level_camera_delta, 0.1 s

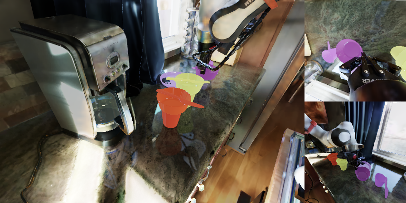R 254 319 677, 15 97 20, -57 25 -78, 2. Camera 426, 0 60 80, 100 0 0

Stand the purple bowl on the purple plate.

R452506507499501501498
